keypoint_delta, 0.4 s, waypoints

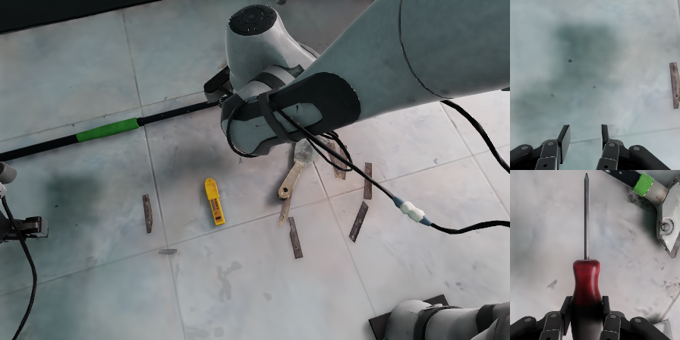R -3 691 382, 1 100 2, 70 -2 71, 36. L -428 612 129, -2 99 14, 99 0 14, 38. Camera 755, -1 92 39, 100 1 0

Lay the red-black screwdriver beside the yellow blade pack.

R465496447508500512487502478 L491493498501500499501499501
